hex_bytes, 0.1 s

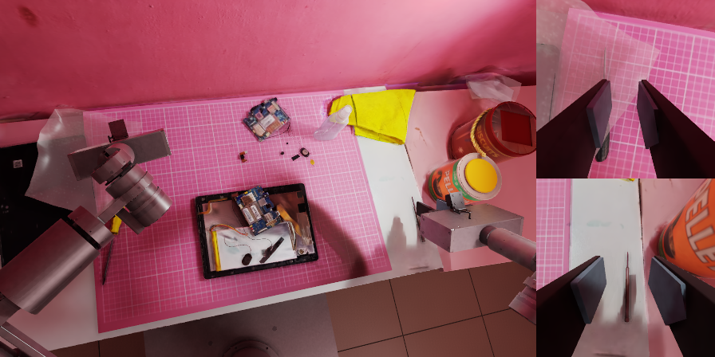R 477 682 127, -8 88 47, 99 0 17, 41. L -164 710 239, -14 90 40, 94 0 34, 24. Camera 743, 16 95 25, 99 -17 0

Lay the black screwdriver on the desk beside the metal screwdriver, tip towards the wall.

8008008008008008008007FD7E27FF800800800B78
